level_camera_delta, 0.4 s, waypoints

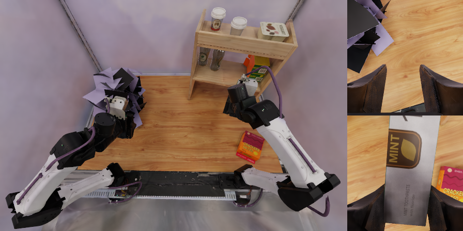R 268 587 382, 24 66 71, 95 -1 -31, 50. L -194 561 297, 25 52 82, 96 -1 -28, 47. Camera 855, -1 86 51, 100 1 0

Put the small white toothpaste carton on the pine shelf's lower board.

R522531619490495503480 L500500500500500500501
